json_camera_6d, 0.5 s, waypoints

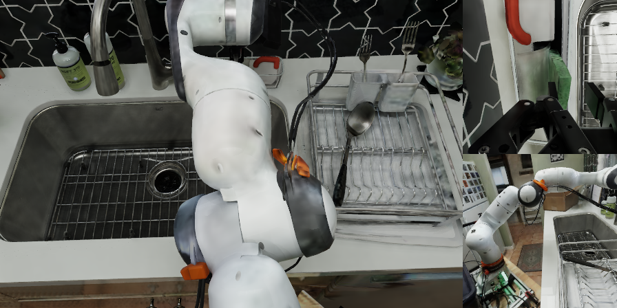R 17 -231 947, 4 38 92, -6 92 -38, 36. Camera 778, -2 -53 -85
{"arm": {"position": [0.017, -0.231, 0.947], "rotation": [0.997, 0.043, -0.059, -0.062, 0.923, -0.380], "gripper": 0.036}}

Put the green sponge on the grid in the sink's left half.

{"arm": {"position": [0.016, -0.232, 0.959], "rotation": [0.998, 0.052, -0.042, -0.063, 0.931, -0.359], "gripper": 0.036}}
